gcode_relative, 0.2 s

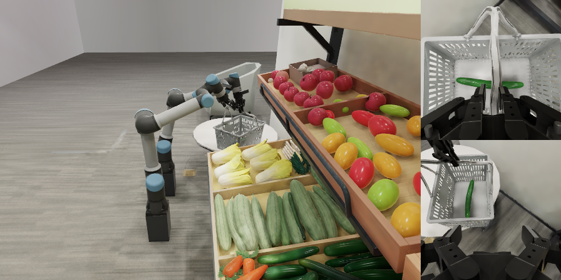R 505 69 454, 45 41 -79, 67 -74 0, 85. L 634 374 320, 22 -21 -95, -70 -72 0, 17. Camera 304 -1731 1091, 3 90 -44, 100 -4 0

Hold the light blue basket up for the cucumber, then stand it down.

T2 G91 G1 X-0.5 Y1.2 Z0.2 A0.0 B0.0 C0.0 S58.5
